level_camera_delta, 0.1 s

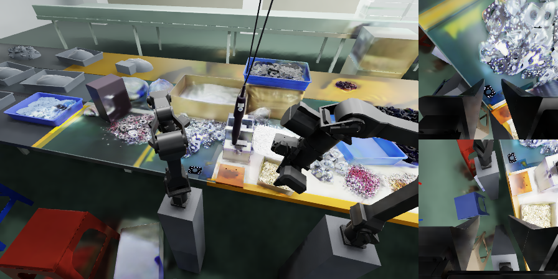R 198 468 343, -41 91 2, 40 16 90, 53. L -155 603 621, 11 99 12, 66 -17 73, 31. Camera 715, 0 68 73, 100 0 0

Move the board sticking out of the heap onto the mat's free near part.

R554498476497505497499 L500500500500500500499
